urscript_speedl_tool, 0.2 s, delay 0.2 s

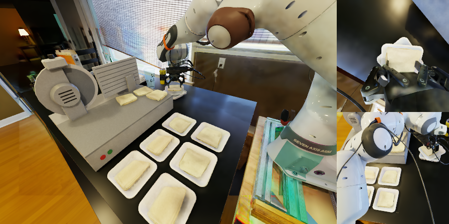R 32 408 848, 1 100 -4, -100 1 -4, 84. Camera 473, -2 59 80, 100 4 0

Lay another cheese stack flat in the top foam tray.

speedl(in_tool([0.000, 0.003, 0.026, -0.01, -0.01, -0.02]), a=5)
rq_move(14)
